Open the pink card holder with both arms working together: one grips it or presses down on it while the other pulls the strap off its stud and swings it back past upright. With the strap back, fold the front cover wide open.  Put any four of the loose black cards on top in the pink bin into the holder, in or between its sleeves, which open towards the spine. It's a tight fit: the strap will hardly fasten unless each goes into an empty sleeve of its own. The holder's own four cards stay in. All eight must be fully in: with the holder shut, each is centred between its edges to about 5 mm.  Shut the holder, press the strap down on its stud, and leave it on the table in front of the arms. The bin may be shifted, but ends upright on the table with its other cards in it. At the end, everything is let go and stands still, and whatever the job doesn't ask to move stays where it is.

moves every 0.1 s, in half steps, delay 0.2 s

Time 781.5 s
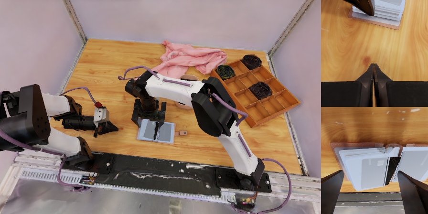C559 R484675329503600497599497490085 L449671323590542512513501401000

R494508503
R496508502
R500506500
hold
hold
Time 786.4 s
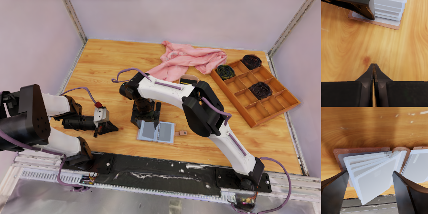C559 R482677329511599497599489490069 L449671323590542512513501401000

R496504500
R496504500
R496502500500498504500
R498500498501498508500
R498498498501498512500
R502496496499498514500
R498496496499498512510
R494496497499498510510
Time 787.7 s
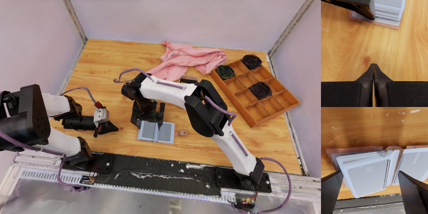C559 R484677329511599498599489490087 L449671323590542512513501401000

R476498498499496512500
R476498498499496512500
R478498498499496512500
R476498498499496512500
R476498498499496512500
R476494498499496512500
R476492500499496514500
R476488500499496514500
R476486502499496514500
R476486500499496514500
R476486500499496514500
R476486500499496514500
R476486500499496514500
R476486500499496514500
R476486500499496514500
R476486500499496514500
R476486500499496514500
R476480502499496514500
R478476500499496512500
R478472502499498510500
R480468502499498508500
R482468502499498508500
R492470499497498506500
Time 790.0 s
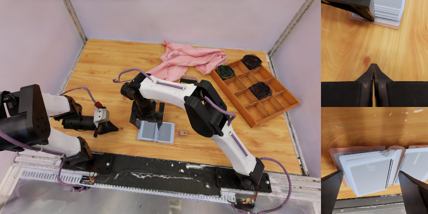C559 R482677329509600499599491490088 L449671323590542512513501401000

R498474496497498506500
R498476498497498506500
R496476498497498506500
R496476498497498506500
R496476498497500506500
R496478500499500506500
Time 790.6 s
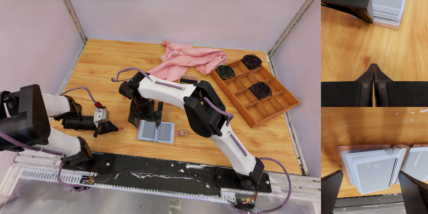C559 R481676329509600499599491490088 L449671323590542512513501401000

R496480502
R496482504
R496482504
R496484504
R498486504
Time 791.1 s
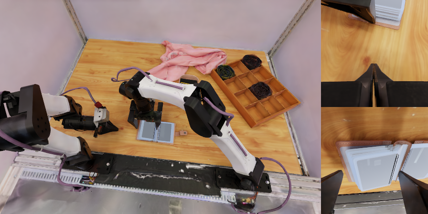C559 R481675328508600497599492491088 L449671323590542512513501401000

R498488504
R500494502
hold
R502504500
R502506500
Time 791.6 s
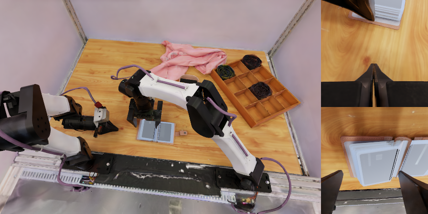C559 R480673329506600498599494491088 L449671323590542512513501401000

R502506500
R502506500
R502504500
R502504500
R502504500
R502504500
R502506500
R502510500500500496500
R502516500499500494500
R504522500499500490500
R504528502499500488500
R504528504499500488500
R506534501497500488500
R508534499497500490500
R508532499497500490500
R506532499499500492500
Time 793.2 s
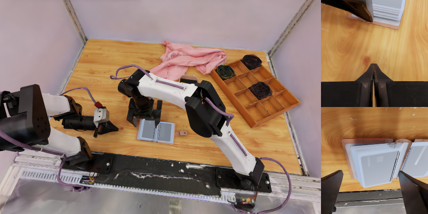C559 R480674329508600498599492491088 L449671323590542512513501401000

R506534499499500492500
R506536499499500492500
R506536499499500492500
R506536499497500492500
R506536499497500492500
R506536499497500492500
R506532499499500492500
R502520500
R498504502
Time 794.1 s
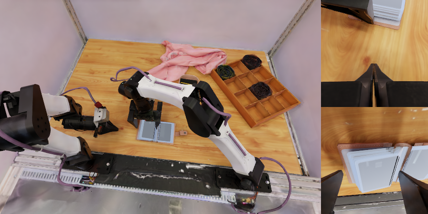C559 R481678329511599497599489491088 L449671323590542512513501401000

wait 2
R496504500502500500494
R494504501502500500494
R494504501502500500489
R494504499500500500493
R494504497500500498488
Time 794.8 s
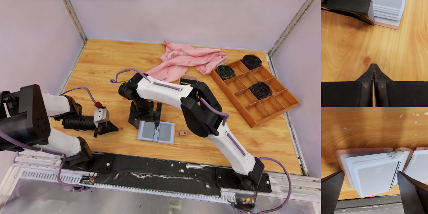C559 R481678329511599497599489491081 L449671323590542512513501401000

R494504497500500498491
R494504497500500498493
R498504496
R500504496
R500504496
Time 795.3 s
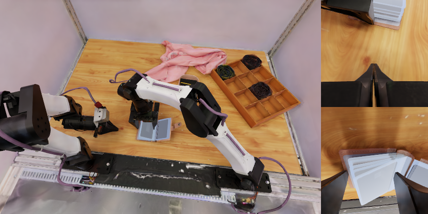C559 R480678329510599498599490492071 L449671323590542512513501401000

R500504496
R500504496
R500504496
R500504496
R500504496
